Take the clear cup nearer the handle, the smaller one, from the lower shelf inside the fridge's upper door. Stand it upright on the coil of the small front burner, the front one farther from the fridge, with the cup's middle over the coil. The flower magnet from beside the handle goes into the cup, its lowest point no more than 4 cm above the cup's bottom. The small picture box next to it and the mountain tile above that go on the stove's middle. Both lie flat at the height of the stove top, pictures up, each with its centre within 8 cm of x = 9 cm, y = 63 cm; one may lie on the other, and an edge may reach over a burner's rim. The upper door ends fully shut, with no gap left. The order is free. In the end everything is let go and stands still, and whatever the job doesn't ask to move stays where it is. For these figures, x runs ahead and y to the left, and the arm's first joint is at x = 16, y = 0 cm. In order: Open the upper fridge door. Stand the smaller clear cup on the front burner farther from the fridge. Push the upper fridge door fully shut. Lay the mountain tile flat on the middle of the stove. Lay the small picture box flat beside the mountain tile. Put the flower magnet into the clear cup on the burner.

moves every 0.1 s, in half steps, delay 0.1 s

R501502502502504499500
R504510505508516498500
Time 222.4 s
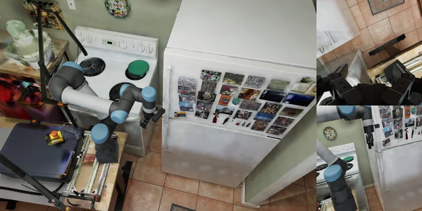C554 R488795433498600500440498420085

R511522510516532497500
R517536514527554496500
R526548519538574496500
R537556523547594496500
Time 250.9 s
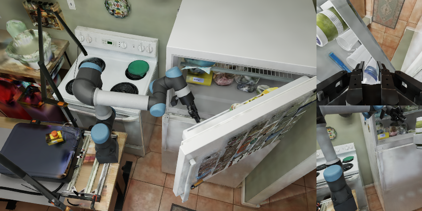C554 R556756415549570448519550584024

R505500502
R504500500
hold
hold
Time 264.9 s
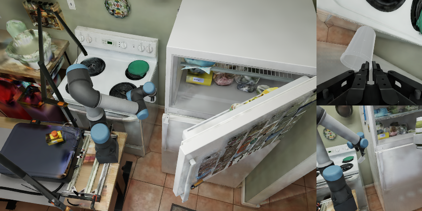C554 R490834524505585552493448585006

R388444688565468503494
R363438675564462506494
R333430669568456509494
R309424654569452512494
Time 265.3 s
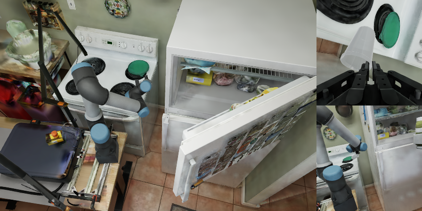C554 R477827548496567574484426566006

R297424628566448514494
R296430598559448515494
R308438571551452514494
R329448545541456512494
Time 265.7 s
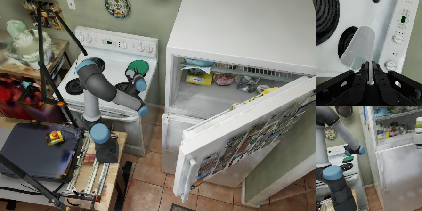C554 R454818565476544587477411539006

R360460527532464512494
R397472514523474507494
R435482508515482504494
R464490503508490503494
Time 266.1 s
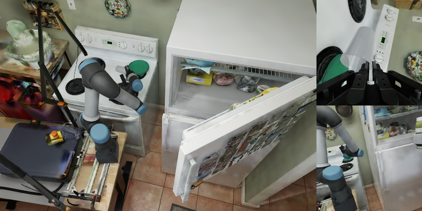C554 R436813569461529587477405521006

R483496501504494500494
R492498502
hold
hold
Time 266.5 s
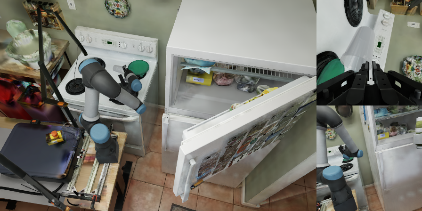C554 R433812570458527587477404518006

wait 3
R500494504502500499494
R492480517509494496494
R480460533518484492494
R462436551529472487494
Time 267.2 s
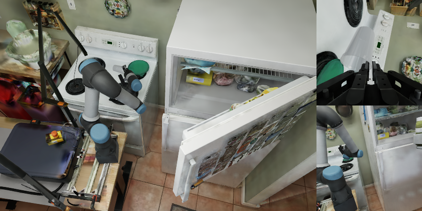C554 R432812570457526586476404517006

R439412568542460481494
R412392578555448477494
R383380580566436472494
R353376574575424468494
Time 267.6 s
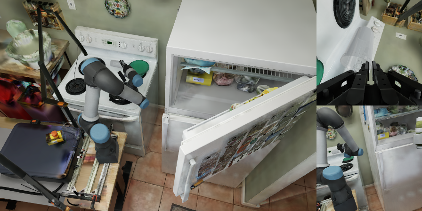C554 R426802578446516582468405497006

R324382559583412464494
R298398535590404461494
R281424508595396458494
R271456480599390457494
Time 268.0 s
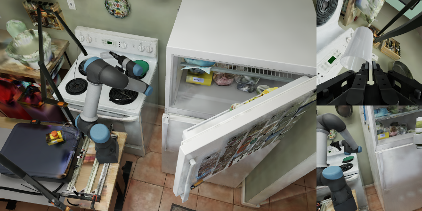C554 R406787586421501562464419455006

R268494455601384456494
R275536432603380455494
R288576417602380453494
R309614409600382454494
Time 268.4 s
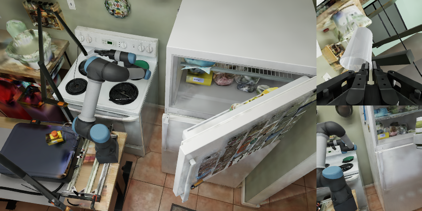C554 R378784582402500518484452413006

R329644411597384453494
R353666420594390455494
R374680432590398456494
R395684449583406460494
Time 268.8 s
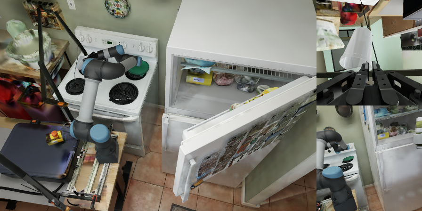C554 R356799571406521474525491404006

R413678465576416463494
R428664478568426466494
R442642489557438472494
R456614496546452477494
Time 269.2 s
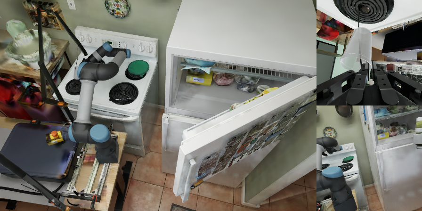C554 R344820566425547453558513420006

R470582501534466482494
R481552502521478488494
R488530503513488494494
R495514503507494497494
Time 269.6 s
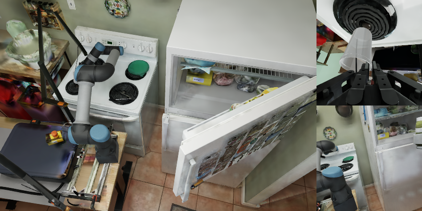C554 R340832565438560450572520434006

R496506502
hold
hold
hold
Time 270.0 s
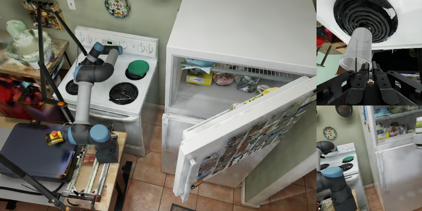C554 R340833566439562451574521436006

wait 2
R496510495500504491494
R490520492503508483494
R487522491503508483494
R483524488505510478494
R483524486504510476494
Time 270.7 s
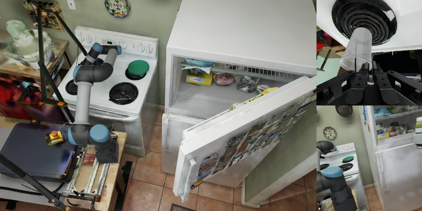C554 R339835565441566452573518434006

R486518489504508480494
R486516489505508482494
R489514490505508482494
R490510492505506487494
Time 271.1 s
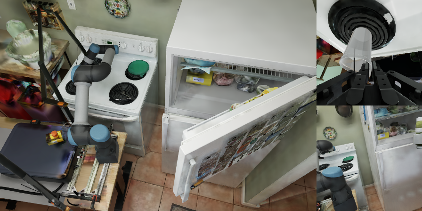C554 R337839564446571456572512432006

R492508493503506488494
R495504494503504492494
R496500495502502495494
R498500496
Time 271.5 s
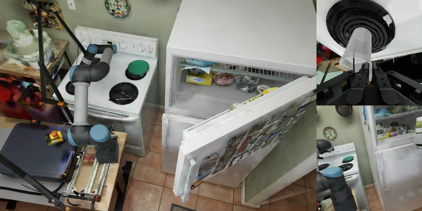C554 R336840563448575458571510430006

hold
R498498496501500497516
R501498497499500498516
R501498497499500498516
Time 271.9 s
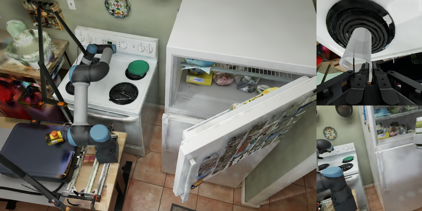C554 R335840563449575459571509430006

R501498497500500500516
R499498498500500500510
hold
hold
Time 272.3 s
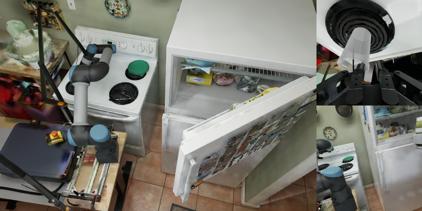C554 R335840563449575458571509430021

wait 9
R503496503499500503500
R506492504497500503500
R512482508492500510500
R517474512489500514500
